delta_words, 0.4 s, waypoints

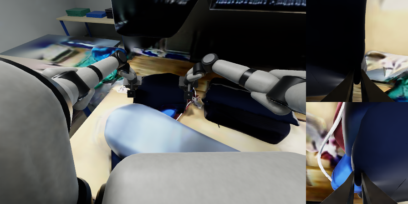R 201 483 550, 6 95 31, -99 1 16, 10. L -120 483 567, -1 95 32, -100 -1 0, 10. Base. Camera 571, 0 73 68, 100 1 0

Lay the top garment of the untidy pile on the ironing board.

R left 8 up 20 near 4 tipnear 1 close 10 L right 2 up 21 near 6 tipnear 1 ccw 1 close 10 B500500500
